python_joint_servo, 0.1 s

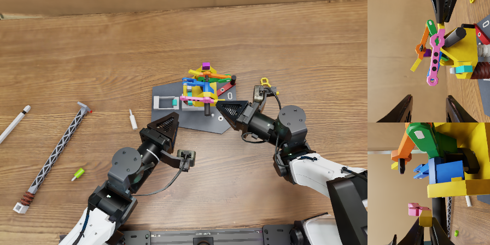R joints 14 89 22 56 -42 84, 328 -50 167, 55 83 -11, -6 -9 -99, 8. L joints -31 54 16 26 2 85, 280 68 202, 81 -55 -19, -20 4 -98, 32. Camera 34 27 900, 33 2 -94, -4 -100 -4
right.servo_j([0.244, 1.545, 0.384, 0.980, -0.727, 1.458])
right.gripper.move(0.008)
left.servo_j([-0.545, 0.938, 0.284, 0.461, 0.039, 1.488])
left.gripper.move(0.032)

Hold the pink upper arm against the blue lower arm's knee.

right.servo_j([0.219, 1.578, 0.443, 0.986, -0.768, 1.452])
right.gripper.move(0.000)
left.servo_j([-0.556, 0.943, 0.309, 0.466, 0.015, 1.514])
left.gripper.move(0.031)
